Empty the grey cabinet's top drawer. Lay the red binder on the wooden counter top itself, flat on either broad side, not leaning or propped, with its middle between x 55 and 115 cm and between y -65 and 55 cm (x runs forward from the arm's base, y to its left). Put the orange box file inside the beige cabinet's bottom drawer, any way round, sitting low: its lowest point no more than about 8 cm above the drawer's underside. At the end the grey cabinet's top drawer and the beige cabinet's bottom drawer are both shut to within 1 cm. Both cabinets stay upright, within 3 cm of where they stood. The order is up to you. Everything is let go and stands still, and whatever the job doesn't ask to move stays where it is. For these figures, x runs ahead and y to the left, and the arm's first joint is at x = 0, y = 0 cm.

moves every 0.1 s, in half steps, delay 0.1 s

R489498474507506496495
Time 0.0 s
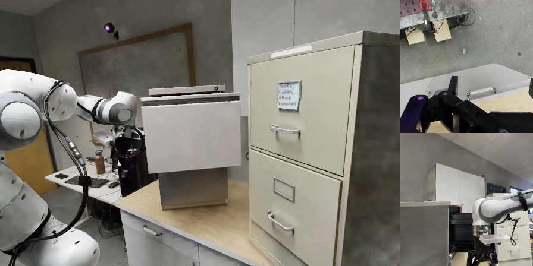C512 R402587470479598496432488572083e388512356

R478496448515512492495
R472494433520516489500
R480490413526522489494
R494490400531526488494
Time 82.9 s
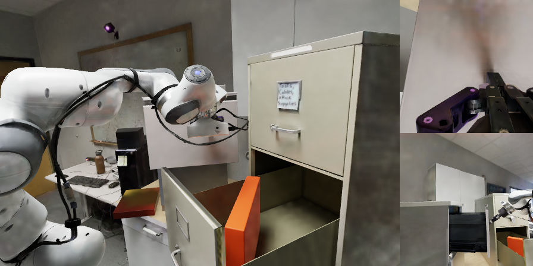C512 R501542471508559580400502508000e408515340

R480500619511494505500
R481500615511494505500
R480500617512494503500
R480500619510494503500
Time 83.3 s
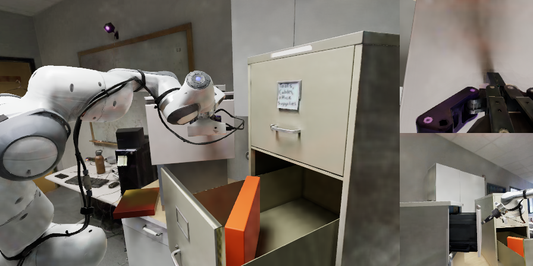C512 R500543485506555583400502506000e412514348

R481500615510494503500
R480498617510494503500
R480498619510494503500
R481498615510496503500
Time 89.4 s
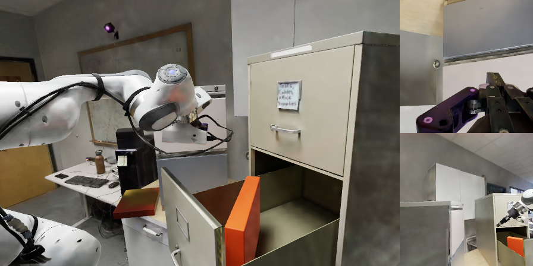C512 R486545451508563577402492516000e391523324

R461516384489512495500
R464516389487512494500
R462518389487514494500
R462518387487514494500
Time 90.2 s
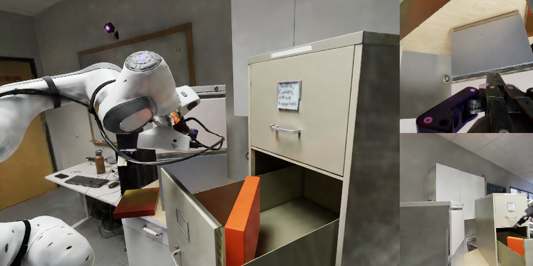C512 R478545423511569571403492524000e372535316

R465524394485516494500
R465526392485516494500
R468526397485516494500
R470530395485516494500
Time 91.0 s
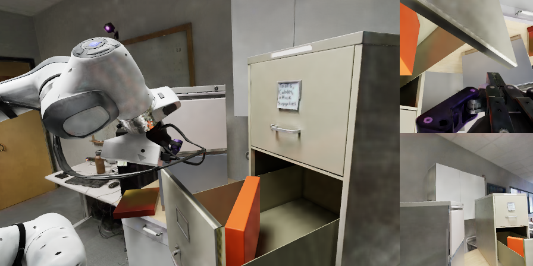C512 R471548395517576563406493534000e356546316

R485550402487516494500
R494560407487516494500
R501566411487516494500
R507568419485514494500
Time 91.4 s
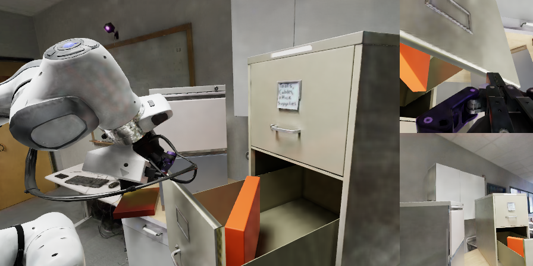C512 R470553382520579559408494540000e351551316

R505556439488510492500
R510552451488508492500
R512548460490506493500
R515546463490506493500
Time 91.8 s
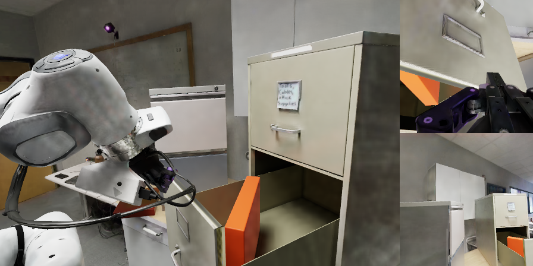C512 R471559374522580555410494544000e349553317

R516542467490506491500
R517538470490506491500
R516534473491506489500
R517532476491506489500
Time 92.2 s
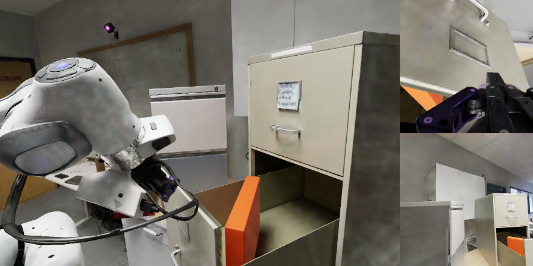C512 R472563371521581554411494545000e349553317

R519530477491506489500
R521530477491506489500
R521528479491506489500
R518524482491506489500
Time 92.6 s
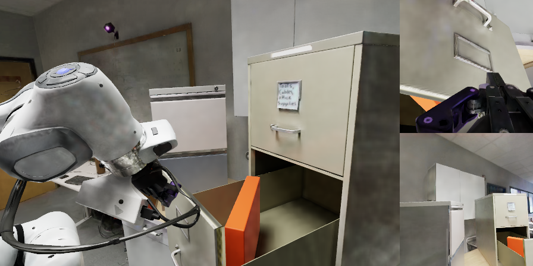C512 R473565369522582553411494546000e349554317

R517522484491506489500
R515520486491506489500
R514518487491504489500
R514518487491504489500
R514516487491504489500
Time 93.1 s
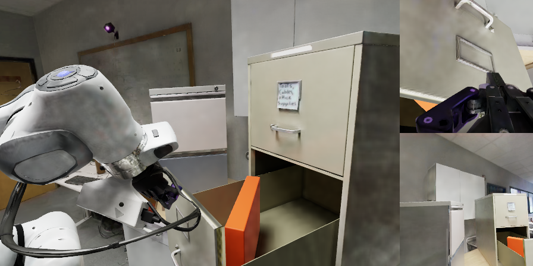C512 R474566368522582552411495546000e348554317

R509514490494504492500
R504510495496502493500
hold
hold
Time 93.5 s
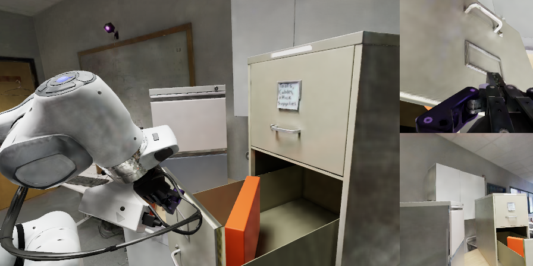C512 R476568367526583549412499548000e347554319

R495494503
R495494503
R498496501
hold
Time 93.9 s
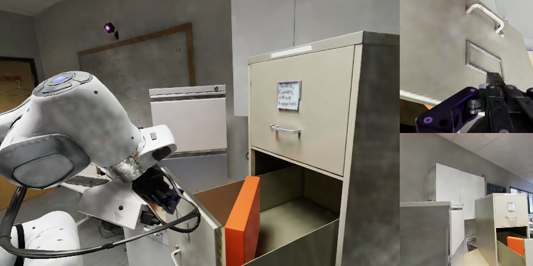C512 R476568367527583549412501548000e346554319

hold
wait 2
R520504510
R539510518
R548510520
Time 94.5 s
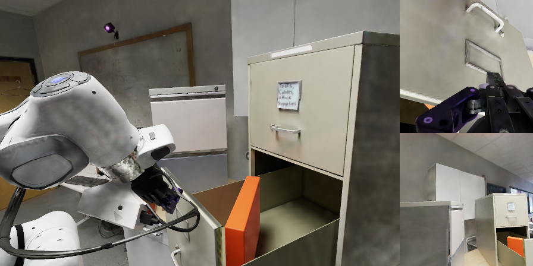C512 R476568367528582549412501547000e346555319

R550510521
R562506524498504506500
R573502528498504506500
R592500533504508501500
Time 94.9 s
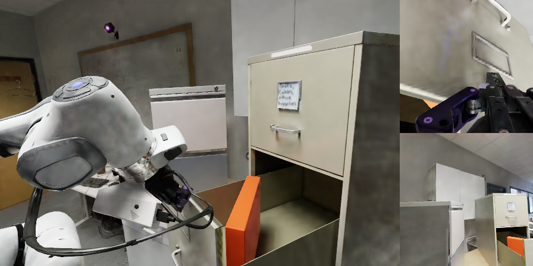C512 R481569371527582550411501546000e351552316

R612498543509512496500
R618498547512514493500
R623498549515516490500
R625498549518516489500
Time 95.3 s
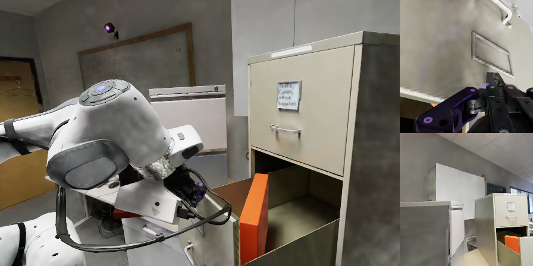C512 R490569375531580552413502549000e357547315

R618496545518516489500
R618496545518518489500
R620496546520518489500
R617494543517518491500
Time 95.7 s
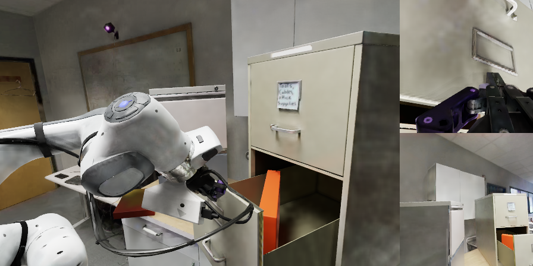C512 R503569382539573556416504553000e364543313

R619494543520518489500
R622494544518518489500
R617494543518518489500
R619492543518518489500
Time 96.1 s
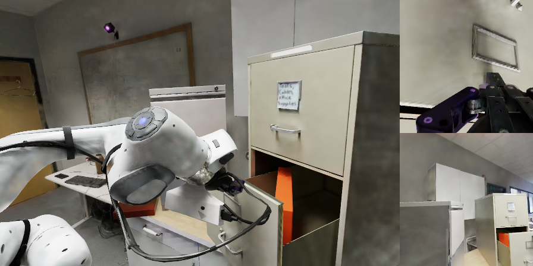C512 R516569388546565560419504558000e373538313

R621492544518520489500
R617492541517518491500
R619492541515518490500
R623490542515518490500
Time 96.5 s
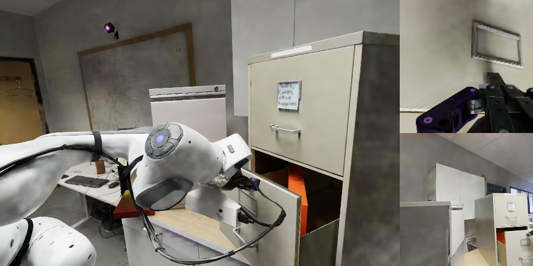C512 R528569394554556563423503564000e384534312

R620490539514518489500
R624490540512518487500
R626490541512518487500
R620490537510516486500
